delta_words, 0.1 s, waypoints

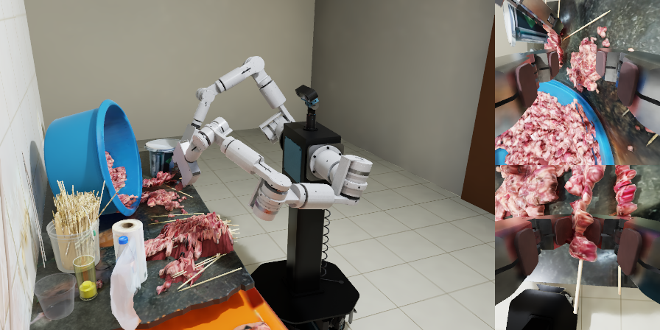R -370 814 2030, -40 89 -24, -34 11 94, 17. L -319 731 1811, -34 61 72, 35 79 -50, 66. Base. Head 0 30. Camera 1640, 0 34 94, 100 0 0

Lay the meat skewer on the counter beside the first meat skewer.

R left 4 away 1 cw 1 tipleft 1 close 2 L right 0 tipaway 0 close 1 B500500500 E499501
